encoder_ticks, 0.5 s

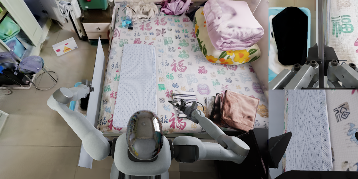R joints -55 19 -12 92 114 -17 -11, 475 -282 333, 61 56 -56, -9 -65 -75, 98. L joints -48 -45 137 -77 -132 3 -1, 604 475 349, 54 2 -84, 3 -100 -1, 5. Camera -112 26 1620, 49 3 -87, 3 -100 -1
1422,2266,1907,3100,3345,1858,1922,98,1499,1531,3605,1177,545,2088,2031,5

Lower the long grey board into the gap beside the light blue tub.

1422,2266,1907,3100,3345,1858,1922,98,1597,1521,3561,1232,543,2059,2040,0
